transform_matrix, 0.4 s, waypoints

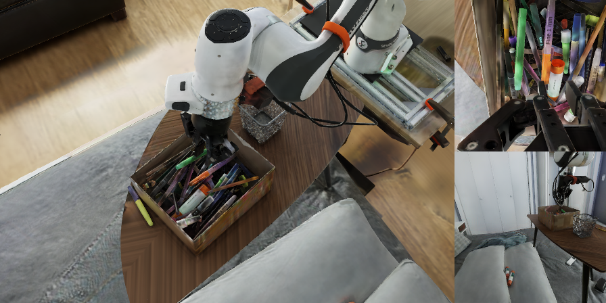R 680 60 152, 19 2 -98, -7 100 0, 28. Camera 961 436 1075, -31 -34 -89, -75 66 1
matrix: -0.979 -0.074 0.190 0.680 -0.072 0.997 0.018 0.060 -0.191 0.004 -0.982 0.152; gripper: 0.028

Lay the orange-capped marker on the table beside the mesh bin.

matrix: -0.983 -0.021 0.180 0.689 -0.021 1.000 0.002 0.060 -0.180 -0.001 -0.984 0.064; gripper: 0.029
